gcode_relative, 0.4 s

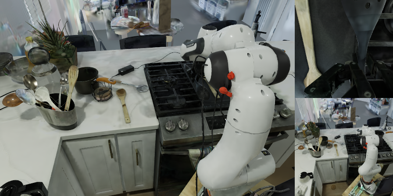R 413 -477 91, 10 -11 -99, 65 76 -2, 20. Camera 6 438 756, 50 -58 -65, -75 -66 0

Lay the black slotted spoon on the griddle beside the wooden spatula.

G91 G1 X-28.3 Y-48.1 Z0.4 A-0.2 B-0.2 C-0.9 S0.0
